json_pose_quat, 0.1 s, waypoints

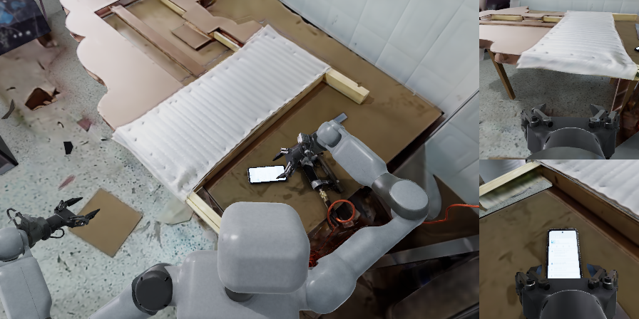R 505 -151 53, -7 57 -82, 99 12 -1, 89. L 298 565 131, 70 -41 -58, -51 -86 0, 89. Camera -89 5 1184, 49 0 -87, 2 -100 1
{"right": {"position": [0.505, -0.151, 0.053], "rotation": [0.227, -0.633, -0.713, -0.198], "gripper": 0.089}, "left": {"position": [0.298, 0.565, 0.131], "rotation": [0.122, 0.858, -0.232, 0.442], "gripper": 0.089}}

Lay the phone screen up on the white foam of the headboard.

{"right": {"position": [0.504, -0.131, 0.031], "rotation": [0.227, -0.632, -0.714, -0.198]}}
